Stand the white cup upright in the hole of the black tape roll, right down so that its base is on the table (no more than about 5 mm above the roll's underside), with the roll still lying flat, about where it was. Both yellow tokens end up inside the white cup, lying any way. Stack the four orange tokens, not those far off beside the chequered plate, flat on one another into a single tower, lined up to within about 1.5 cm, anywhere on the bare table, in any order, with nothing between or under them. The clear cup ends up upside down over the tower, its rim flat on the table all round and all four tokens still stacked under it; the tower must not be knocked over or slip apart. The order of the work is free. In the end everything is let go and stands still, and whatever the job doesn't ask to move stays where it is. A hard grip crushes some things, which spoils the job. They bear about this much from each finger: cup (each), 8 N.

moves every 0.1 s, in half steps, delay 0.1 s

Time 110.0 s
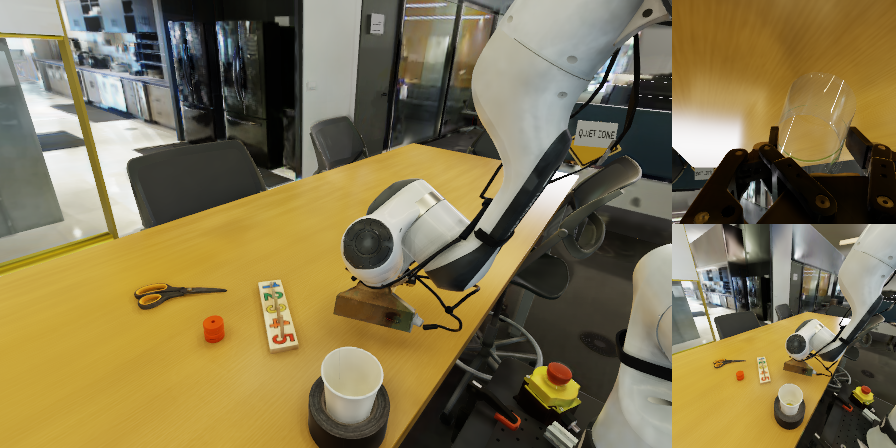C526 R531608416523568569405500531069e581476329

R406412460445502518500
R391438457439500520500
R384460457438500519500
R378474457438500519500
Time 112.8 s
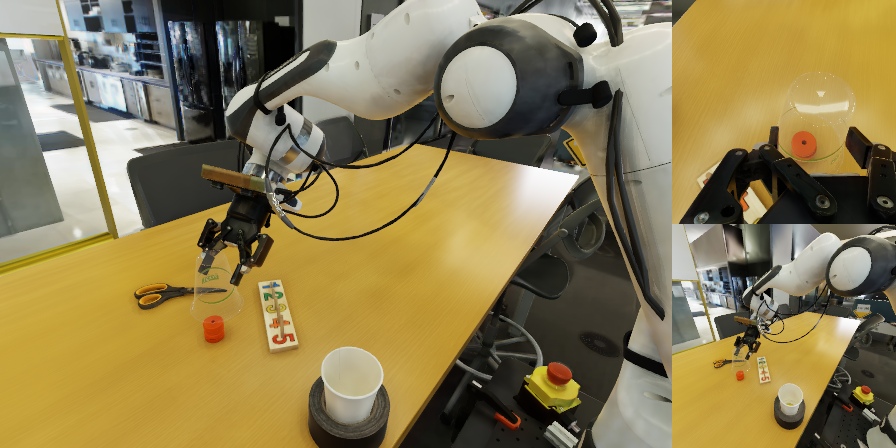C526 R449596383469567433409499541069e547502351

R487510493
R495506497
hold
R504492499
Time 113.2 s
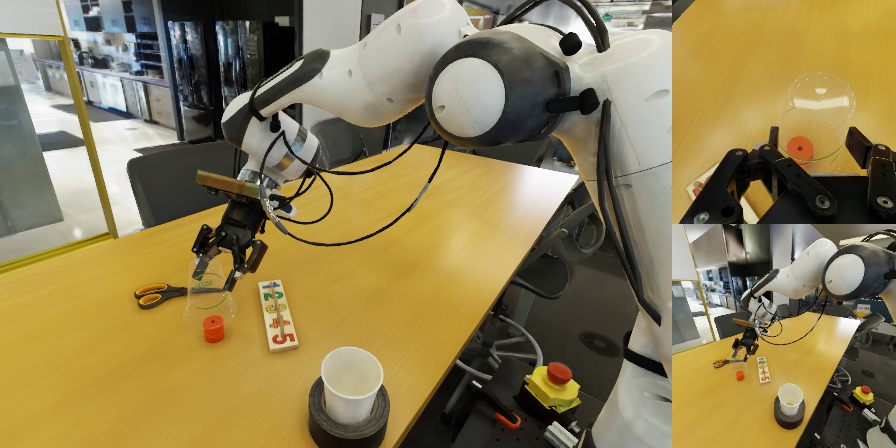C526 R447598382469566431409500541069e546504352

R503490497
R503492497
R503496497
R503498497
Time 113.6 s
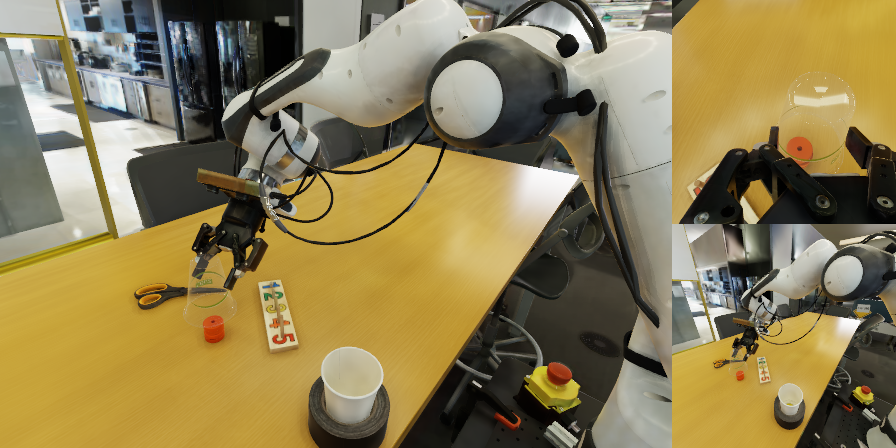C526 R447597382469565431408500540069e546504352

R503498497
R503498497
R503500497
hold
hold
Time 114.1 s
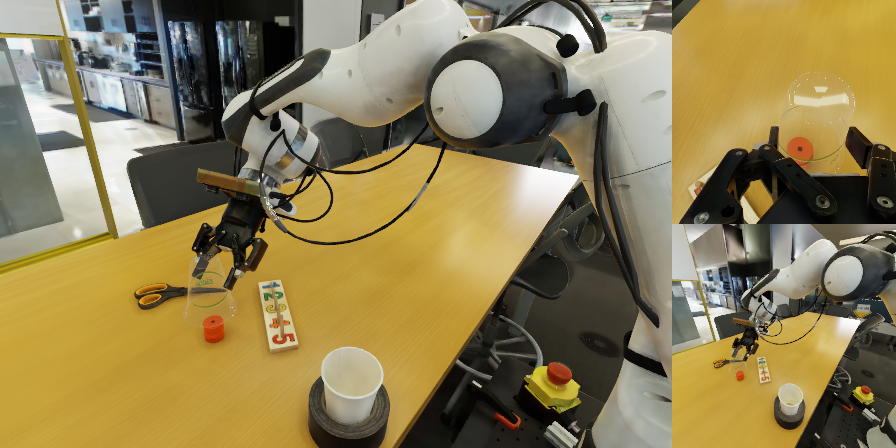C526 R447597382469565431409500541069e546504352

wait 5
R503518497
R503538497
R502554499
R497568503
R492572506
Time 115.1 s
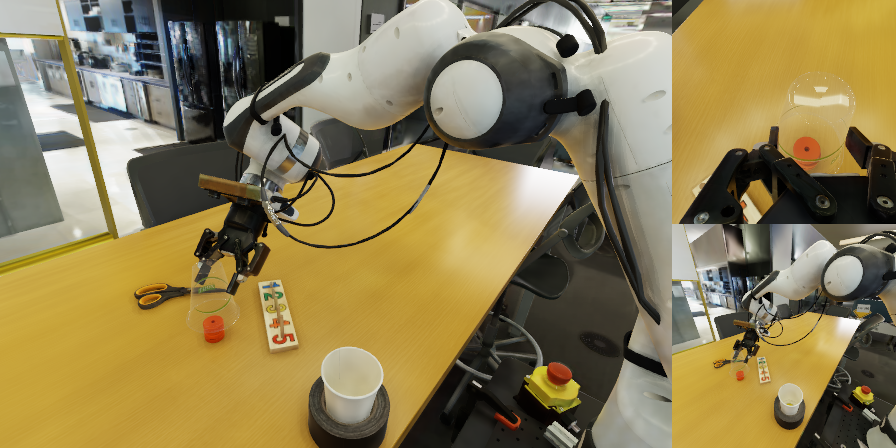C526 R449600381470565430409503541069e545504352

R489570509504498505500
R486556511505498506500
R486544514505498506500
R484530515503500507500
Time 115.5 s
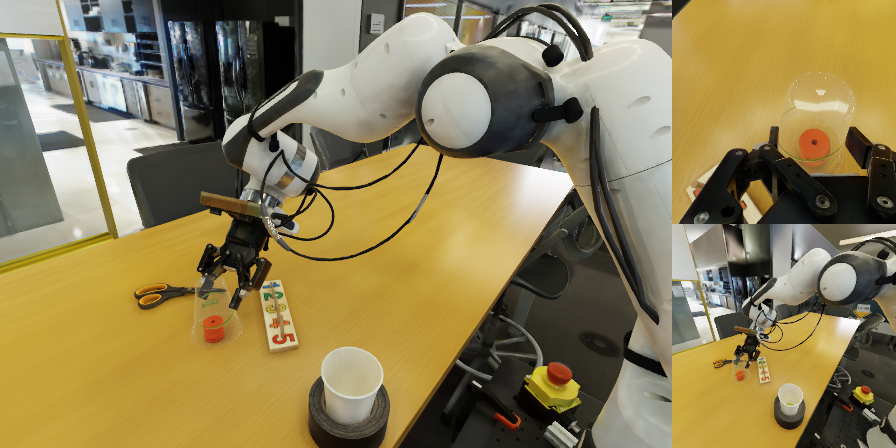C526 R449608380472565430409504541069e544507353

R484522515503500507500
R484518515505500509500
R484516515505500509500
R484516515503500507500
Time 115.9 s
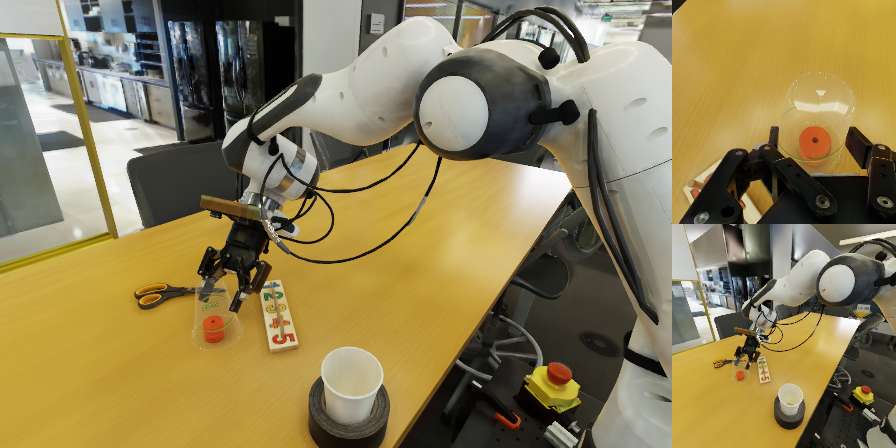C526 R449609380471565430409504541069e543508353

R484516513503500507500
R488516510502500506500
R489512509
R492506506
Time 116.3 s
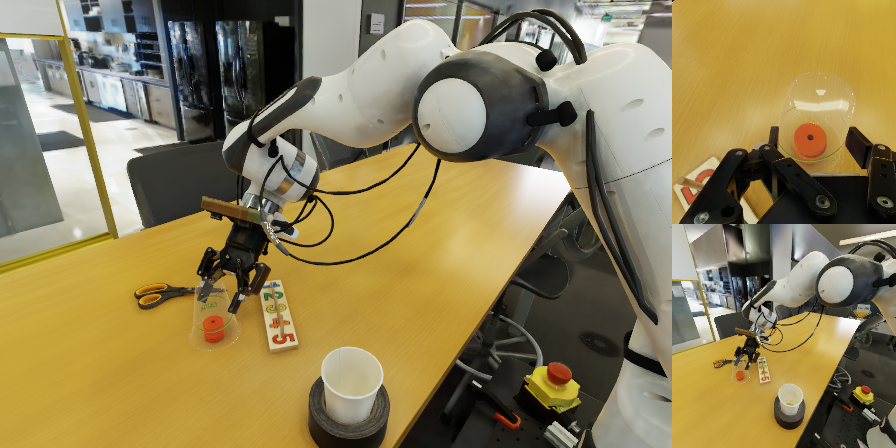C526 R448611381470565431409501541069e543508353

R494500505
R495498504
hold
hold
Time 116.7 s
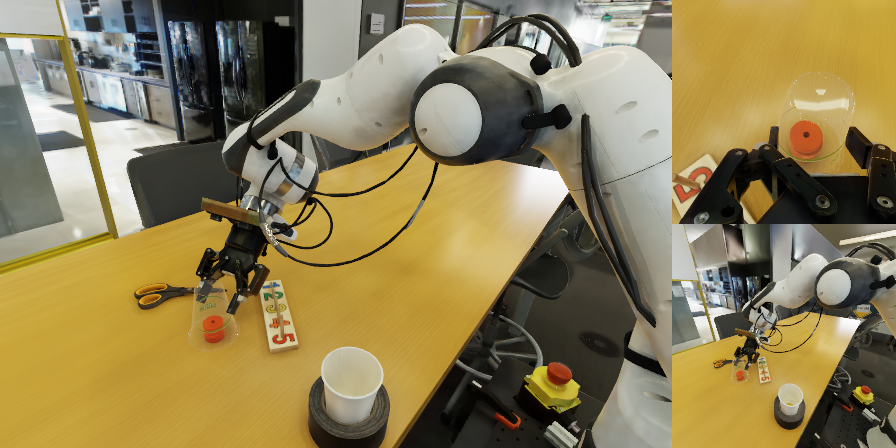C526 R447611382469565431409500541069e543509354

hold
hold
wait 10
R503498497500500500519
R503498497500500500519
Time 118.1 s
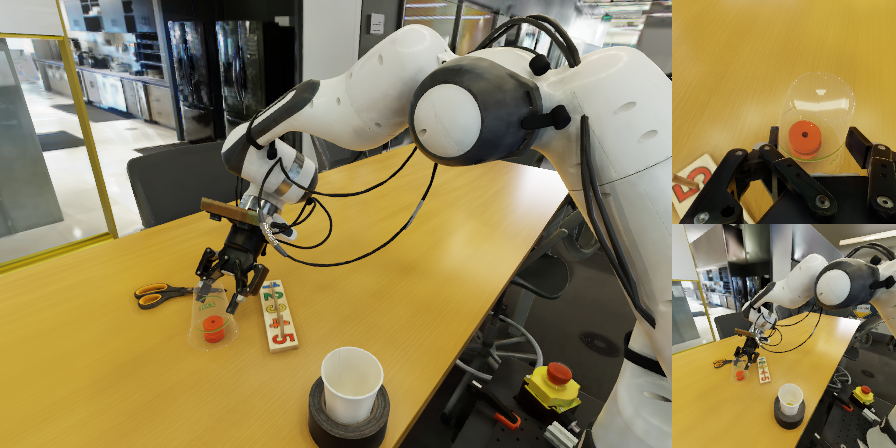C526 R447611382469565431409500541072e543509354

R503498497500500500517
R503498497500500500507
hold
hold
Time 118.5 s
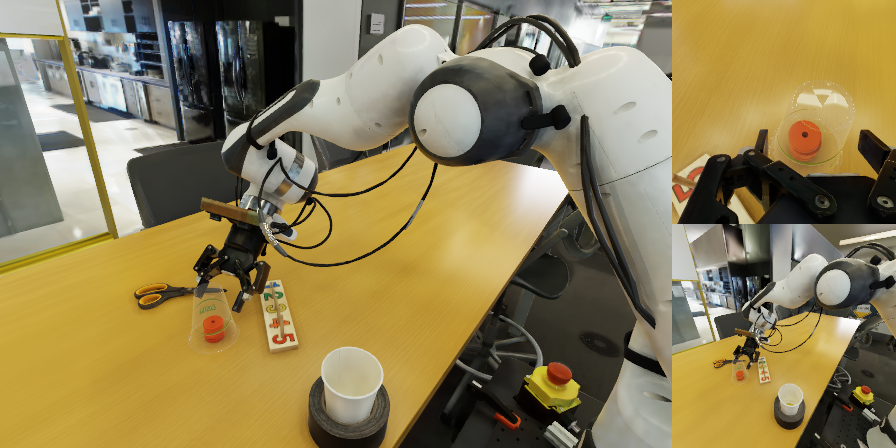C526 R447611382469565431409500541088e543509354

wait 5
R505470506506500498500
R508440514511500494500
R514406527524500488500
R523380538535500482500
R523390535537500483500
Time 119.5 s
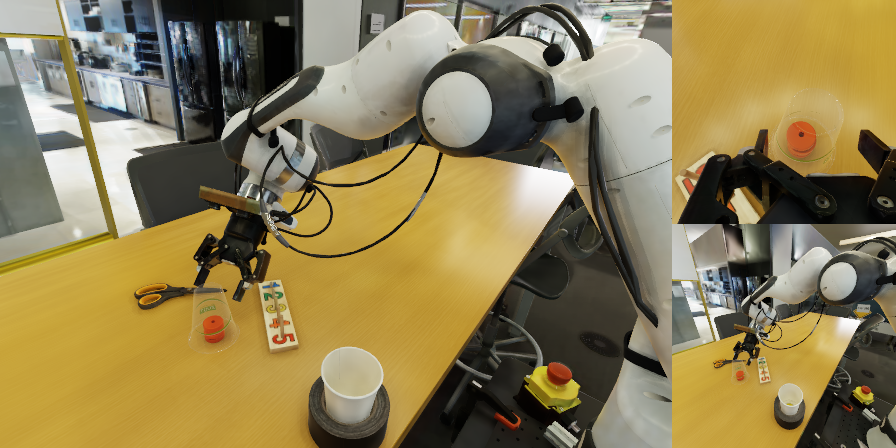C526 R448602386471571436409500541088e545504351

R520408528535500482500
R515450516524500488500
R510486510514500492500
R506508508508500494500
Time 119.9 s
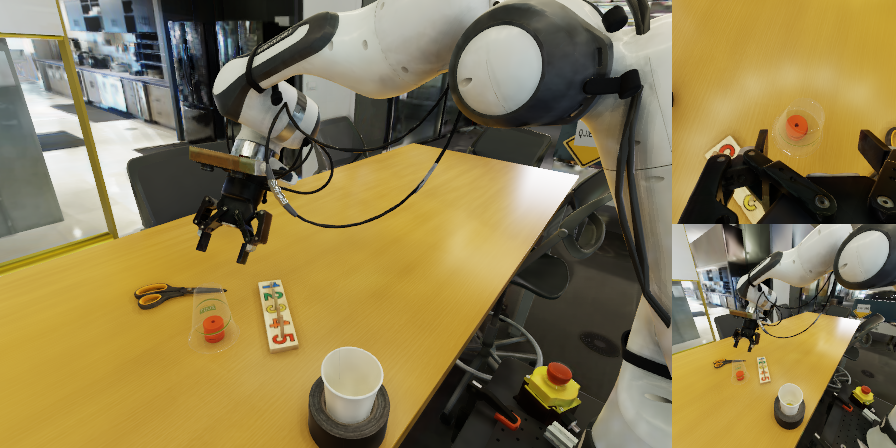C526 R450589388475580445408499540088e549498347

R505518509506502495500
R502516509506502495500
R499512508506502498500
R495508507506500498500
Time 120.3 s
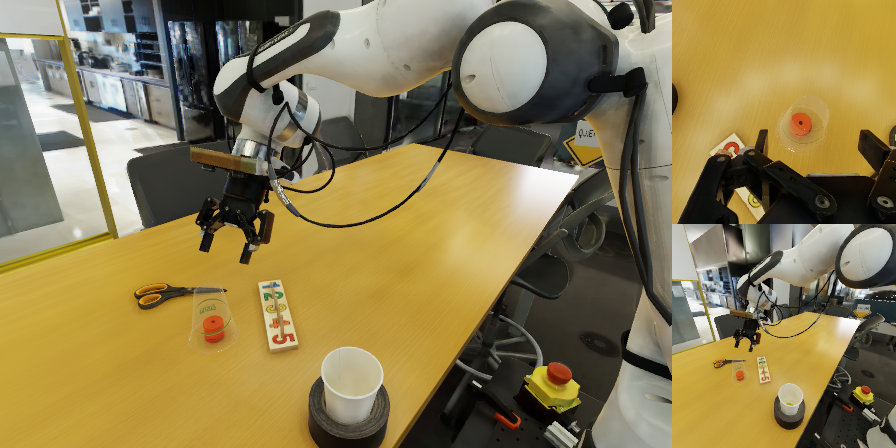C526 R451589389477581446409501540088e549497346

R494506505
R495504504
R495504504
R497502505
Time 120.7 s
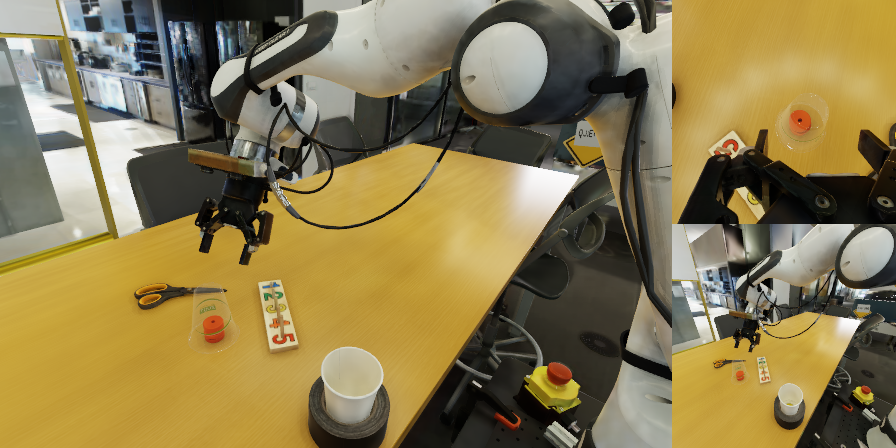C526 R451590389477582447408501540088e549497346

R498502504
R498502504
hold
hold
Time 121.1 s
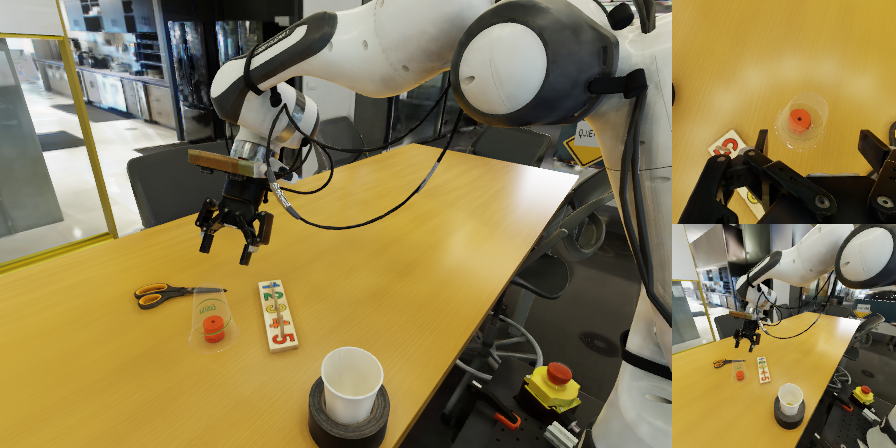C526 R451590389477582448409501541088e549497346

hold
R497498503
R497498503
hold
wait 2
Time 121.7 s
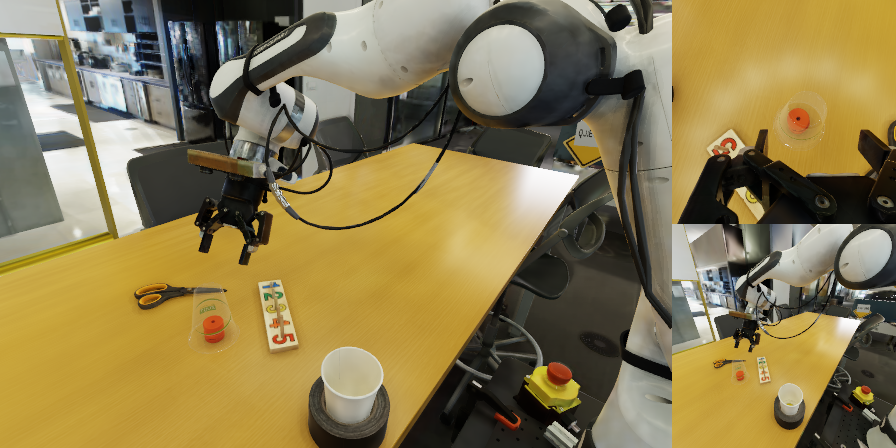C526 R450590389477582448409500540088e549497346

hold
hold
hold
hold
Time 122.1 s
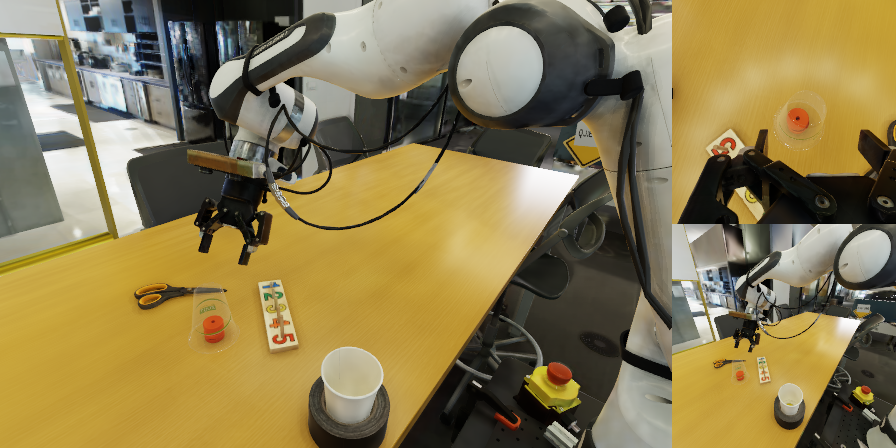C526 R450590390477582448409500540088e548497346

hold
hold
R502498496
R502498496
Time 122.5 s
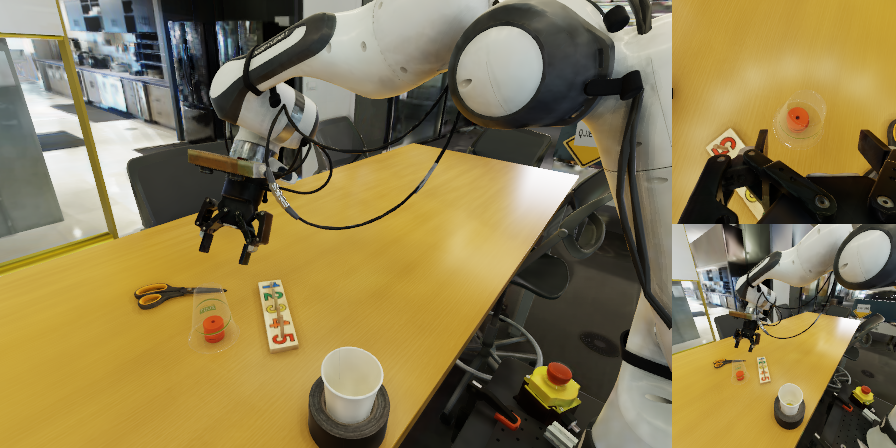C526 R450590390477582448409500541088e548497346

R502498496
R502498496
R502498496
R502498496
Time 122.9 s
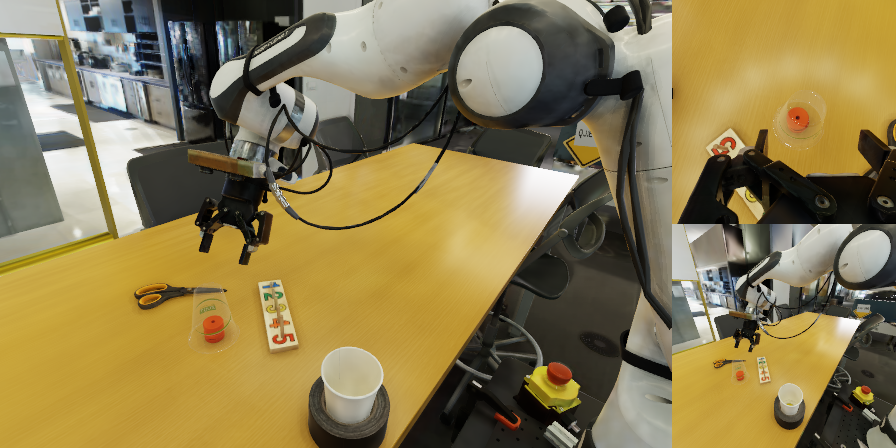C526 R450590390477582448409500541088e548497346

done
